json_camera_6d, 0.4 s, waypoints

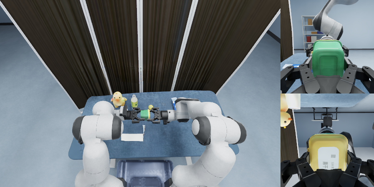R 61 176 1053, -100 0 2, -1 78 -63, 70. L 27 175 1053, 100 0 -5, -3 78 -63, 63. Camera 1168, -2 -63 -77
{"right": {"position": [0.061, 0.176, 1.053], "rotation": [0.017, 0.631, 0.775, -0.012, 0.776, -0.631], "gripper": 0.070}, "left": {"position": [0.027, 0.175, 1.053], "rotation": [-0.040, -0.631, -0.775, -0.028, 0.776, -0.630], "gripper": 0.063}}

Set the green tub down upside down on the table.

{"right": {"position": [0.060, 0.177, 1.053], "rotation": [0.017, 0.632, 0.775, -0.003, 0.775, -0.632], "gripper": 0.085}, "left": {"position": [0.030, 0.178, 1.053], "rotation": [-0.011, -0.631, -0.776, -0.009, 0.776, -0.630], "gripper": 0.023}}
